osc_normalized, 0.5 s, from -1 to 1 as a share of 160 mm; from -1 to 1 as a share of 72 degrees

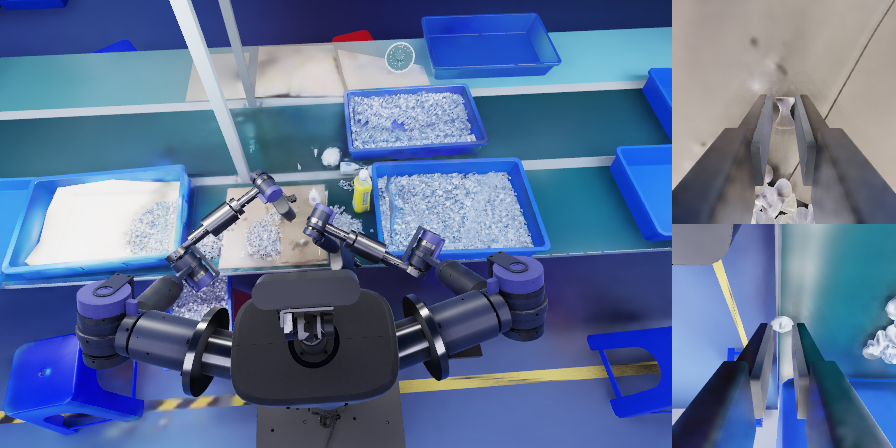R 341 -137 4, 1 -49 -87, 100 4 0, 11. L 570 111 11, 12 -22 -97, -88 -47 -1, 14. Camera -189 -37 1286, 48 -2 -88, -6 -100 -1

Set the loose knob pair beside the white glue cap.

[0.000, 0.001, 0.012, 0.003, 0.000, 0.000, 1.00, 0.000, 0.000, 0.000, 0.000, 0.000, 0.000, 0.77]
